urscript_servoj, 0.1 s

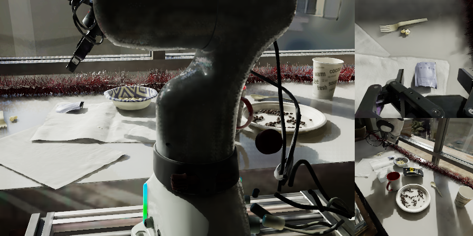R joints 9 13 2 -126 50 133 66, 531 218 121, -2 58 -81, 100 0 -3, 88. Camera -480 109 347, 92 -16 -35, -17 -99 1
servoj([0.1644, 0.2263, 0.0378, -2.1940, 0.8781, 2.3244, 1.1476])
rq_move(1)

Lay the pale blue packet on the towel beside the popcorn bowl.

servoj([0.1659, 0.2315, 0.0372, -2.1874, 0.8785, 2.3283, 1.1480])
